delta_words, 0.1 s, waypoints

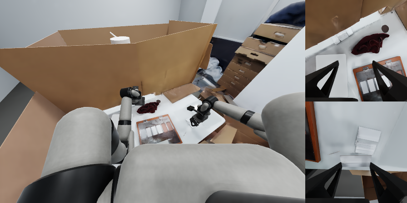R 337 608 343, 0 100 1, 85 0 52, 73. L -131 514 474, -1 87 48, 100 1 0, 89. Base. Camera 693, -1 72 69, 100 1 0

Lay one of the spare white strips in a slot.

R left 37 down 1 near 11 tipnear 2 ccw 15 tipright 2 close 4 L right 0 tipaway 0 B500500500
